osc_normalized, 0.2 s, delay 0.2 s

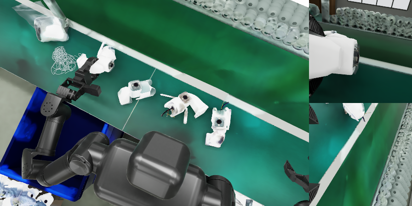R 269 -537 619, 70 42 -58, 52 -85 0, 94. L 403 450 492, 89 -11 -44, -45 -15 -88, 64. Camera 85 20 1554, 20 7 -98, 34 -94 0

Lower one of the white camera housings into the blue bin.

[0.000, 0.000, 0.000, 0.000, 0.000, 0.000, -1.00, 0.004, 0.032, -0.001, 0.201, -0.046, -0.068, 0.52]
